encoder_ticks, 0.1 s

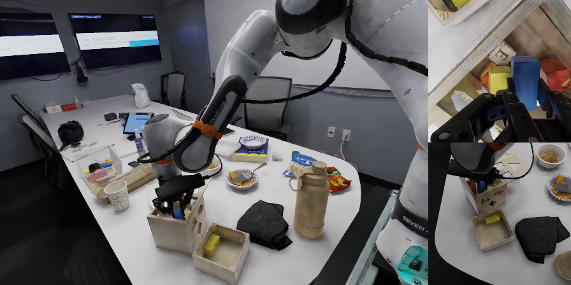R joints -6 47 34 -107 -43 142 67, 547 289 99, 0 0 -100, 22 97 0, 29. Camera 32 516 603, 71 -57 -42, -66 -75 -10
1978,2585,2440,828,1559,3660,2806,29

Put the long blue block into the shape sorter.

1988,2603,2428,840,1550,3668,2816,44
